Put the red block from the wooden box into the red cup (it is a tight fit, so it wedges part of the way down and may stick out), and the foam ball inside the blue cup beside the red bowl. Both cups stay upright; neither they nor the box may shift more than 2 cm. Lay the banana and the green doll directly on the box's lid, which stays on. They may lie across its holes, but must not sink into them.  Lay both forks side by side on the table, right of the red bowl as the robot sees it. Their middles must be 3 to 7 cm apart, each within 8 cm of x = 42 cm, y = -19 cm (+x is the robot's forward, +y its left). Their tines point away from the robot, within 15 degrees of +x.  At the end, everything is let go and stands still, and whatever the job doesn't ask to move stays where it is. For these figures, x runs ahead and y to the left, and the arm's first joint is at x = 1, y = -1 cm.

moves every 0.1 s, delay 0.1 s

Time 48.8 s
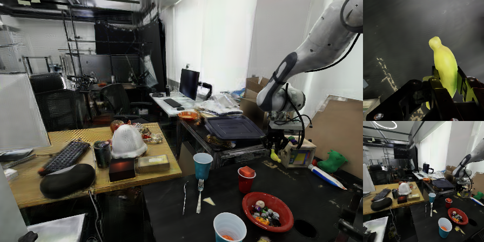C519 R616613440497598479400499508026e619468367

R577451535497495498490
R575451538497494498490
R572451540497494498490
R571450541496494498490
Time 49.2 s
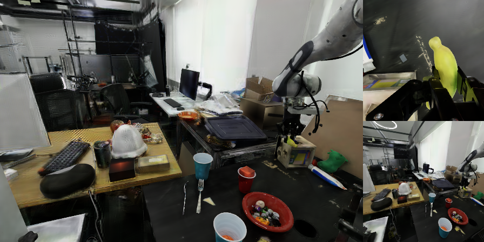C519 R639599452497598479400498505026e630466369

R573453543496495498490
R575457545496495497490
R573485544497495497490
R570512543497496496490
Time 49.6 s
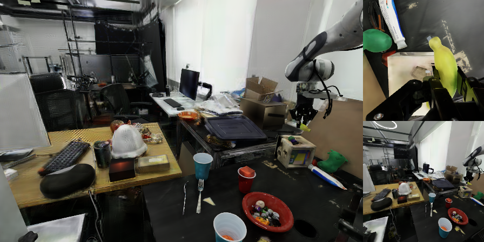C519 R660585464497598479400497501026e640470372

R550548531496497496490
R530573520496497496490
R511572511496497497490
R501560507497498497490
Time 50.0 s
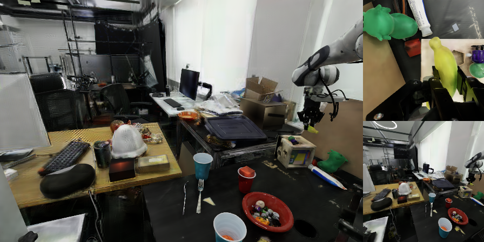C519 R676596472498597477400498499026e649485379

R499534508499498497490
R500514509
R502501509
R503497507
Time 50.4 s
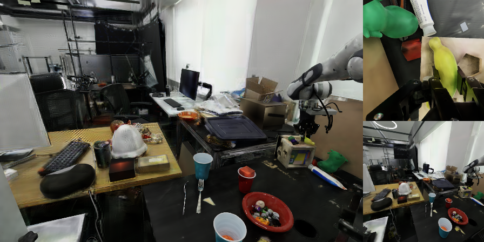C519 R675610472500597475400499496026e650498382

R503497504
R503499502
R502499501
R501499501
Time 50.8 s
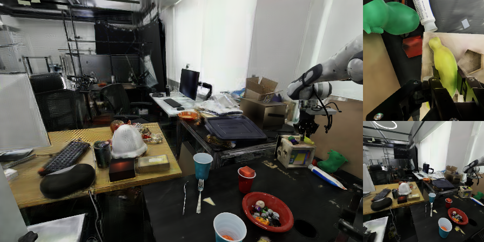C519 R676610473500597476400499496026e650499382

R501498501
R501497501
R501498500
R502498499
